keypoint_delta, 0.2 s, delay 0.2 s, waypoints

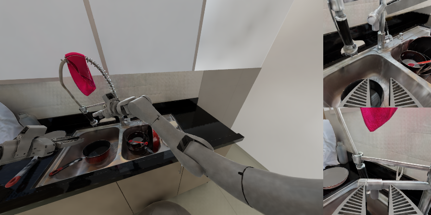R -400 332 522, -78 39 48, 52 0 85, 45. L -501 439 377, 32 57 75, 92 0 -40, 38. Base. Camera 559, 0 50 87, 100 0 0

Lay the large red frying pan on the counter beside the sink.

R563504477498494518530490534 L500499501505501497496502500 B500500500
